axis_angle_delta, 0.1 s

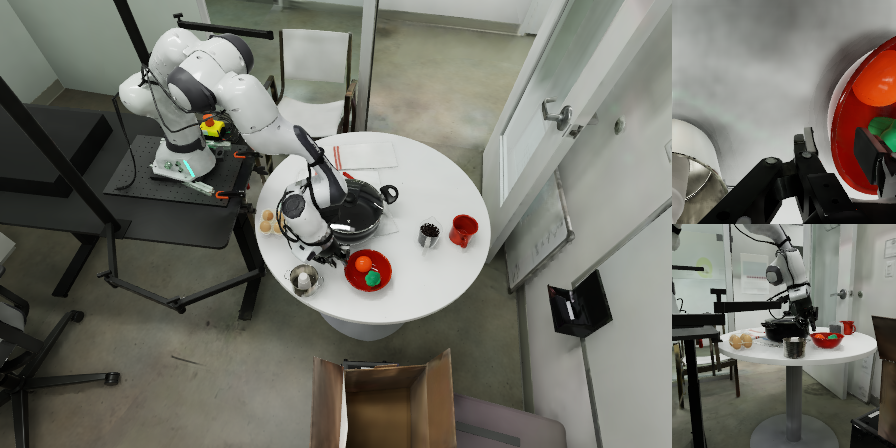R 566 -330 85, 36 6 -93, 93 10 36, 30. Camera 607 -929 1171, -5 57 -82, 99 10 1

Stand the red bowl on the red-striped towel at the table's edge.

position: 1.7 -0.7 -2.1; rotation: -0.81 -0.55 -0.21 1.2; gripper: 3.0
